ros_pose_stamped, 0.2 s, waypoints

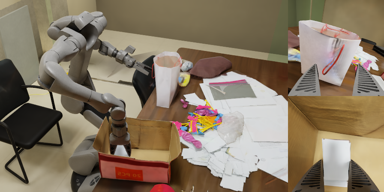R 363 -359 52, -4 9 -99, 92 38 0, 81. L 298 266 215, 93 2 -36, 14 -94 30, 119. Camera 902 -1456 1265, -29 77 -56, 94 35 0
right_pose: {position: {x: 0.3628, y: -0.3585, z: 0.0524}, orientation: {x: -0.555, y: -0.830, z: -0.027, w: 0.043}}
right_gripper: {position: 0.0809}
left_pose: {position: {x: 0.2984, y: 0.2663, z: 0.2154}, orientation: {x: 0.813, y: 0.144, z: 0.557, w: 0.088}}
left_gripper: {position: 0.1190}

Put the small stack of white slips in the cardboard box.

right_pose: {position: {x: 0.3624, y: -0.3615, z: 0.0461}, orientation: {x: -0.556, y: -0.830, z: -0.024, w: 0.041}}
right_gripper: {position: 0.0557}
left_gripper: {position: 0.1188}
